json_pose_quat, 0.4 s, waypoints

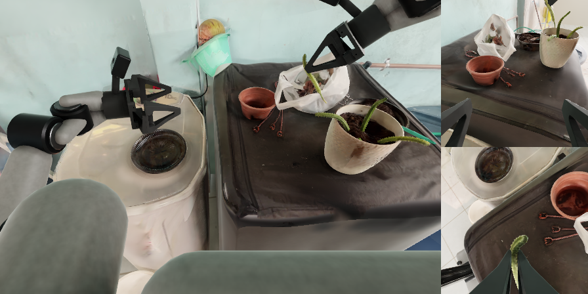R 508 -132 258, 19 63 -75, 86 -48 -18, 6. L 480 174 195, 36 -92 -14, -93 -37 0, 89. Base. Camera 62 59 471, 70 1 -72, 0 -100 -1
{"right": {"position": [0.508, -0.132, 0.258], "rotation": [0.249, -0.821, -0.447, -0.252], "gripper": 0.006}, "left": {"position": [0.480, 0.174, 0.195], "rotation": [0.369, 0.625, -0.426, 0.540], "gripper": 0.089}, "base": [0.000, 0.000, 0.000]}

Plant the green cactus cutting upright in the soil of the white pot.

{"right": {"position": [0.518, -0.272, 0.269], "rotation": [0.371, -0.727, -0.425, -0.392], "gripper": 0.004}, "left": {"rotation": [0.368, 0.625, -0.426, 0.541]}}
